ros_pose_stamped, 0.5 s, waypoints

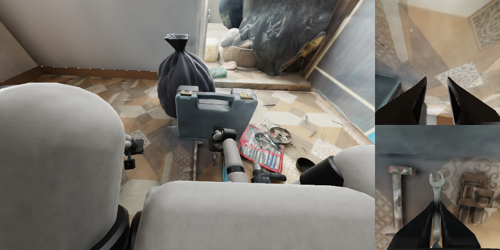R 498 -89 62, 33 6 -94, -1 -100 -7, 13. L 416 337 130, 22 -5 -98, -13 99 -8, 40. Base. Camera 60 60 733, 69 2 -73, 3 -100 0
right_pose: {position: {x: 0.4978, y: -0.0889, z: 0.0620}, orientation: {x: -0.985, y: 0.010, z: -0.169, w: 0.032}}
right_gripper: {position: 0.0127}
left_pose: {position: {x: 0.4156, y: 0.3372, z: 0.1304}, orientation: {x: -0.070, y: 0.991, z: -0.033, w: 0.107}}
left_gripper: {position: 0.0397}
base: {forward: 0.0000, left: 0.0000, turn_left: 0.000}

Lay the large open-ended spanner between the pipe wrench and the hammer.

right_pose: {position: {x: 0.4926, y: -0.0743, z: 0.0196}, orientation: {x: -0.985, y: 0.010, z: -0.170, w: 0.027}}
right_gripper: {position: 0.0000}
left_pose: {position: {x: 0.4155, y: 0.3371, z: 0.1303}, orientation: {x: -0.070, y: 0.991, z: -0.033, w: 0.106}}
left_gripper: {position: 0.0404}
base: {forward: -0.0001, left: 0.0000, turn_left: 0.000}
